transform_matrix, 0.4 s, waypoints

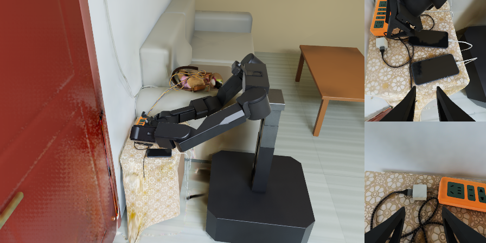R 622 -57 68, 78 7 -63, 10 -99 2, 52. L 538 128 142, -9 -70 -71, -99 11 1, 28. Camera 162 1500 1239, 11 -82 -56, -99 -14 0
right matrix: 0.623 0.104 0.775 0.622 0.084 -0.994 0.065 -0.057 0.778 0.024 -0.628 0.068; gripper: 0.052
left matrix: -0.073 -0.993 -0.088 0.538 -0.709 0.114 -0.696 0.128 0.702 0.011 -0.712 0.142; gripper: 0.028

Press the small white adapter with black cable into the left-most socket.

right matrix: 0.639 0.134 0.758 0.631 0.090 -0.991 0.099 -0.050 0.764 0.005 -0.645 0.061; gripper: 0.053
left matrix: -0.062 -0.994 -0.086 0.537 -0.697 0.104 -0.709 0.125 0.714 0.016 -0.700 0.141
